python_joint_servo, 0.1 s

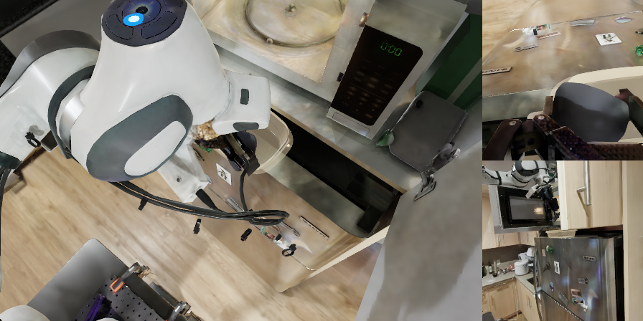R joints -2 -12 -9 -92 -4 93 3, 513 -119 45, 23 -7 -97, 25 97 -1, 76. Camera 297 -289 547, 37 26 -89, 58 -82 0
arm.servo_j([-0.028, -0.210, -0.148, -1.599, -0.070, 1.631, 0.046])
arm.gripper.move(0.076)

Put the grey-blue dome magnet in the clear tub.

arm.servo_j([-0.036, 0.180, -0.171, -1.113, 0.023, 1.371, -0.050])
arm.gripper.move(0.063)
